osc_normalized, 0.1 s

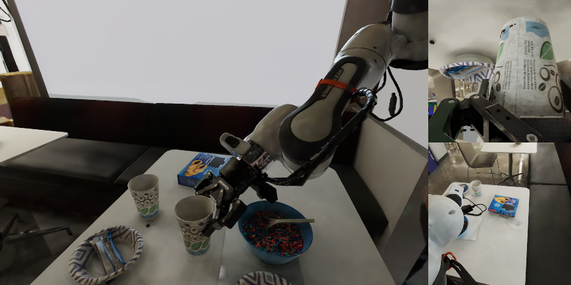R 569 237 109, 33 71 -62, -91 42 1, 81. Camera 330 500 461, 53 -74 -41, -82 -58 -1

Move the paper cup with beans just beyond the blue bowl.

[0.000, 0.000, 0.000, 0.000, 0.000, 0.000, -0.83]
